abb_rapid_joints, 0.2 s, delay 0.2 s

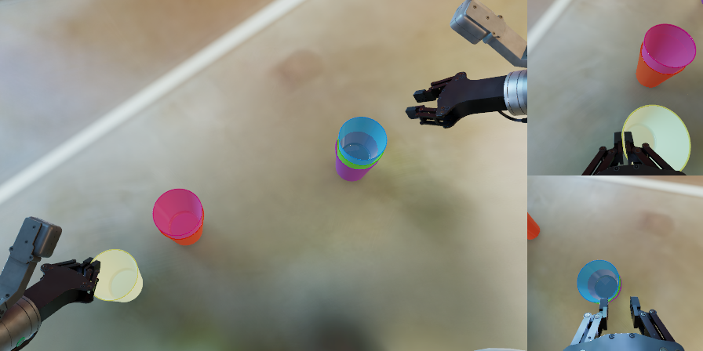R joints 16 51 -12 -92 20 44 58, 476 -252 213, 39 59 -70, 75 -65 -12, 26. L joints 26 67 5 -109 -51 24 -18, 363 273 97, 52 -48 -71, -58 -80 12, 4. Camera 137 53 905, 37 -8 -93, -20 -98 0
T_ROB_R: MoveAbsJ [16.2,51.4,-11.9,-92.4,19.9,44.3,58.1], vmax, fine, tool0;
T_ROB_R: g_MoveTo 26.4;
T_ROB_L: MoveAbsJ [26.1,66.7,5.5,-109.1,-51.3,23.6,-18.4], vmax, fine, tool0;
T_ROB_L: g_MoveTo 3.7;

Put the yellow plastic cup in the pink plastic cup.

T_ROB_R: g_MoveTo 27.6;
T_ROB_L: MoveAbsJ [16.8,70.0,2.4,-118.0,-59.8,37.7,-15.4], vmax, fine, tool0;
T_ROB_L: g_MoveTo 0.0;
